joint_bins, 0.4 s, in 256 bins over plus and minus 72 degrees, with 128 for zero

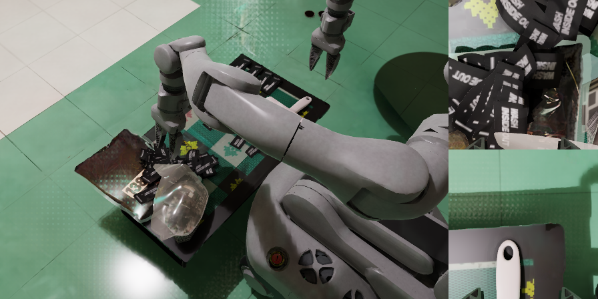R joints 77 -62 -154 -112 -150 32 -49, 434 -358 171, 0 -1 -100, -100 2 0, 54. L joints -48 15 131 -64 -32 36 -62, 597 209 151, 2 22 -98, -100 8 0, 50. Camera 21 623 1163, 37 -43 -82, -75 -66 2

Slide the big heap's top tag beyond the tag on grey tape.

128 128 128 128 128 128 128 117 126 126 134 131 123 124 129 109
